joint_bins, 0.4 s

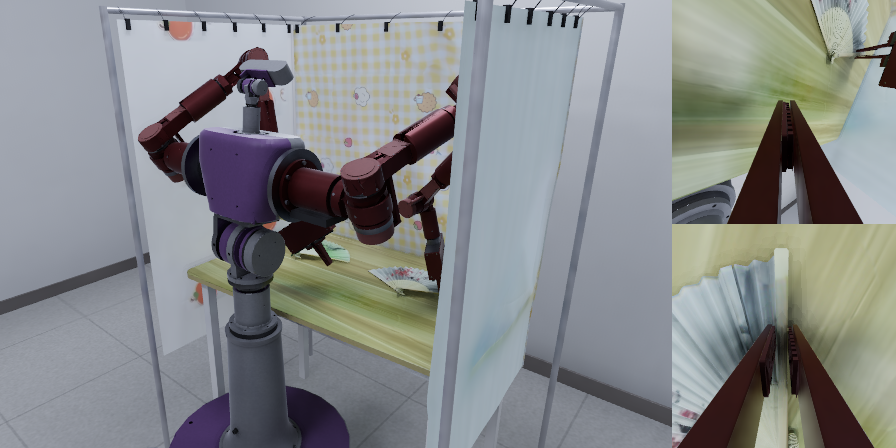R joints 27 76 -50 -106 -86 -54 -33, 440 -342 28, 10 -22 -97, -90 -43 1, 10. L joints 141 -106 -115 -120 30 26 105, 248 -45 109, 20 -56 -81, 28 -75 59, 0. Camera -810 -966 741, 72 60 -34, 64 -77 0

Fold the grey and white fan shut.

128 128 128 128 128 128 128 68 128 128 128 128 128 128 128 42
